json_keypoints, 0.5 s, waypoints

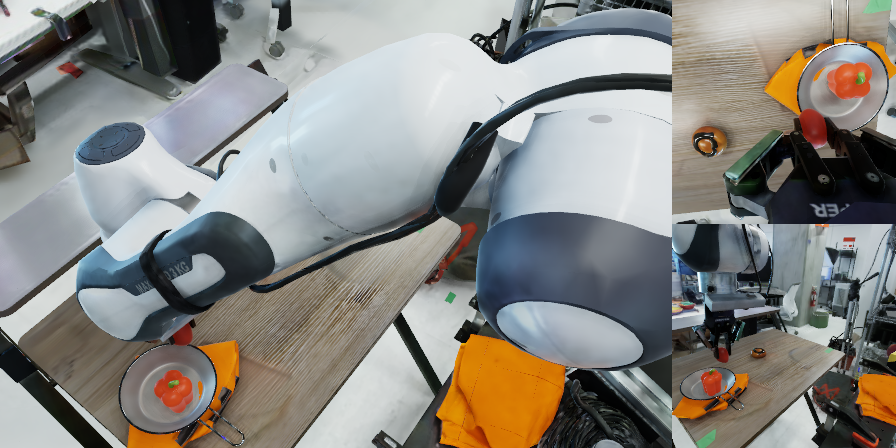R 666 199 99, -1 2 -100, 6 100 2, 32. Camera 233 384 830, 40 -50 -77, -78 -63 0
{"arm": {"points": [666.9, 196.2, 218.9, 664.3, 172.9, 98.3, 667.6, 225.3, 99.6]}}

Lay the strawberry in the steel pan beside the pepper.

{"arm": {"points": [677.1, 235.6, 204.9, 675.6, 225.4, 84.9, 678.4, 245.2, 84.8]}}
